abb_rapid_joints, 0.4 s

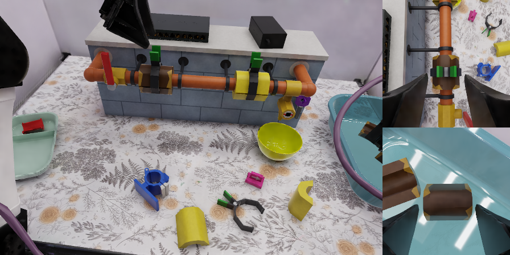R joints -16 101 46 11 33 27, 366 -489 42, 44 -68 -58, -84 -55 1, 85. L joints -9 118 138 -96 54 71, 369 133 299, 2 -82 -57, -100 -4 3, 55. Camera -113 2 519, 72 5 -69, 11 -99 4
T_ROB_R: MoveAbsJ [-15.7,101.3,46.2,11.0,32.6,26.7], vmax, fine, tool0;
T_ROB_R: g_MoveTo 84.9;
T_ROB_L: MoveAbsJ [-8.7,118.0,137.7,-95.9,53.8,71.2], vmax, fine, tool0;
T_ROB_L: g_MoveTo 55.0;

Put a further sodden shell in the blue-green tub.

T_ROB_R: MoveAbsJ [-11.3,80.4,46.3,-10.9,34.9,29.0], vmax, fine, tool0;
T_ROB_R: g_MoveTo 85.8;
T_ROB_L: g_MoveTo 56.0;
